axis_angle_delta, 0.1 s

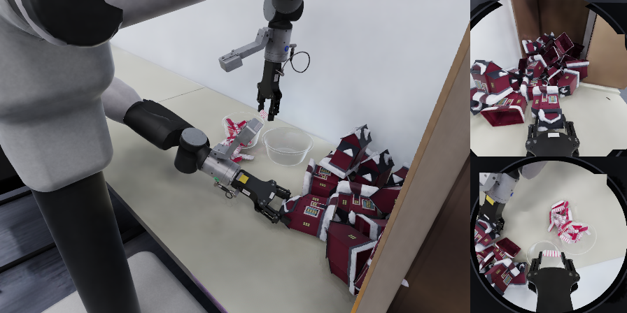R 483 -85 145, -7 2 -100, 38 93 -1, 50. L 329 -297 31, 36 -86 -36, -92 -38 0, 60. Camera -115 -579 522, 58 59 -56, 72 -69 2

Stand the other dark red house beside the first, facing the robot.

right gripper: 3.9
left position: -0.2 0.4 0.6; rotation: -0.64 -0.57 -0.52 0.1; gripper: 4.7
